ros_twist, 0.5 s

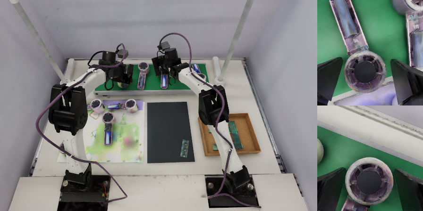R 617 -22 69, 78 29 -55, 39 -92 7, 82. L 522 197 80, 65 -26 -72, -30 -95 7, 82. Camera -113 9 851, 52 0 -86, 2 -100 2

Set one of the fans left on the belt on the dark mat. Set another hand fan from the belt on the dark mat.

right_twist: {linear: {x: -0.001, y: 0.000, z: 0.001}, angular: {x: 0.00, y: -0.01, z: 0.00}}
right_gripper: {position: 0.083}
left_twist: {linear: {x: -0.001, y: 0.000, z: -0.001}, angular: {x: 0.00, y: 0.00, z: 0.00}}
left_gripper: {position: 0.083}
